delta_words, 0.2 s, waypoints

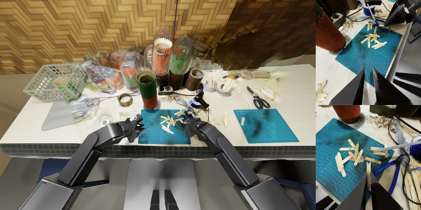R 154 564 207, -34 78 53, 84 1 54, 7. L -80 519 171, 62 69 38, 52 0 -85, 20. Base. Camera 614, 0 86 51, 100 0 0

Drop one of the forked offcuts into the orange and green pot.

R left 4 up 38 near 8 tipnear 1 ccw 1 close 7 L right 0 open 1
